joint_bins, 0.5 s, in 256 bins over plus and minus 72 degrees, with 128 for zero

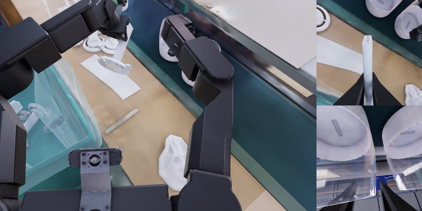R joints -90 15 86 -38 80 75 -40, 699 -311 157, 44 -43 -79, 79 60 11, 38. L joints 102 -8 -90 57 108 23 -71, 616 -28 250, 27 -34 -90, -45 -87 19, 10. Camera -88 -90 778, 59 -6 -80, -7 -100 3

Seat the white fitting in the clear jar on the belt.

143 154 105 62 131 122 155 101 128 128 128 128 128 128 128 0
